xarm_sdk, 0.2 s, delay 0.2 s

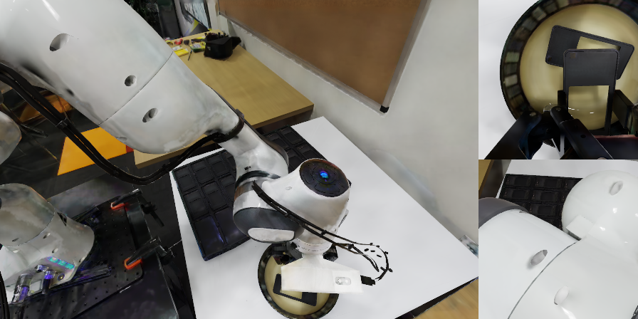R 493 -365 90, 0 0 -100, -81 59 0, 51. Camera 304 -496 696, 31 63 -71, 85 -52 -10
arm.set_servo_cartesian([493.3, -364.9, 90.3, 180.0, -0.3, -126.0])
arm.set_gripper_position(498)

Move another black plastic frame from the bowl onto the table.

arm.set_servo_cartesian([460.8, -353.2, 90.5, 180.0, -0.2, -141.6])
arm.set_gripper_position(344)
